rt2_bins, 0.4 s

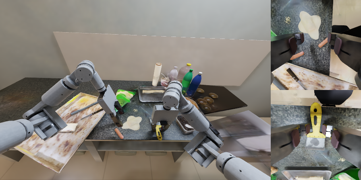R 469 -211 22, 5 0 -100, 1 100 0, 54. L 503 89 111, 0 -34 -94, -100 0 0, 102. Base. Camera 61 1 724, 80 -2 -60, 0 -100 4

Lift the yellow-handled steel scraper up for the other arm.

0 125 129 128 128 129 131 119 128 128 128 128 128 128 2 128 128 128
